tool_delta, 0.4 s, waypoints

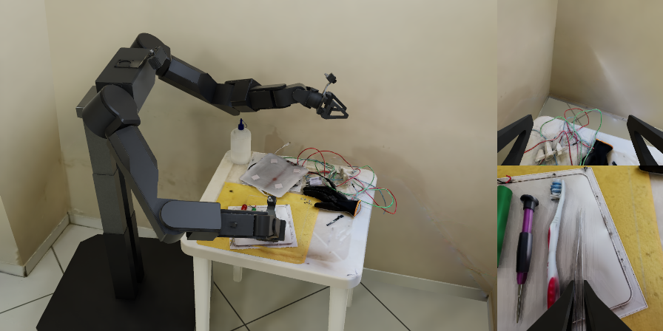R 82 1208 1368, 21 77 61, 97 -9 -22, 10. L 329 929 1688, 92 33 -19, -10 -26 -96, 99. Camera 1232, 0 56 83, 100 0 0

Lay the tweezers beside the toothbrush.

R512501507499504499490 L500500499500500500500
